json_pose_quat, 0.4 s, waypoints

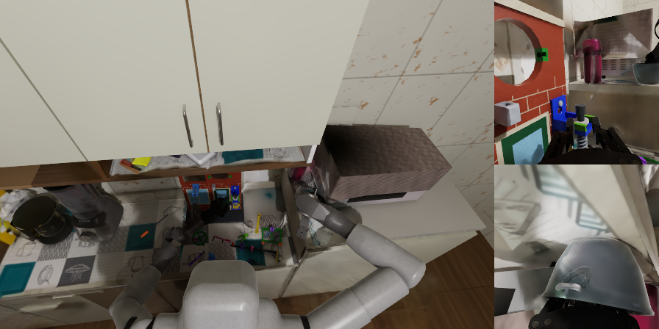R 489 -359 264, 46 -38 -80, 47 87 -15, 16. L 534 32 220, 53 -80 27, -84 -55 2, 25. Camera -78 -32 1231, 63 -2 -77, -1 -100 2
{"right": {"position": [0.489, -0.359, 0.264], "rotation": [0.280, 0.208, 0.926, -0.144], "gripper": 0.016}, "left": {"position": [0.534, 0.032, 0.220], "rotation": [0.383, 0.537, -0.281, 0.697], "gripper": 0.025}}

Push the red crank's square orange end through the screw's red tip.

{"right": {"position": [0.491, -0.362, 0.260], "rotation": [0.276, 0.212, 0.925, -0.152], "gripper": 0.009}}
